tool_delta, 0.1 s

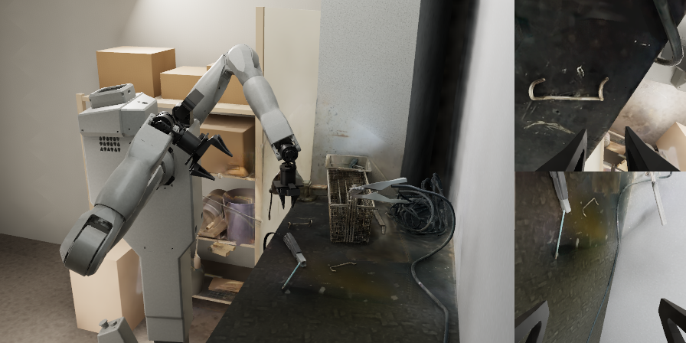R -111 516 1464, 80 60 -7, 60 -80 -1, 89. L 115 780 1769, 1 100 -1, -99 1 -17, 32. Base. Head 0 42. Camera 868, 0 34 94, 100 0 0

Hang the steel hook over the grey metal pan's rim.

R500500500500500500499 L501499507501497499501 B500500500
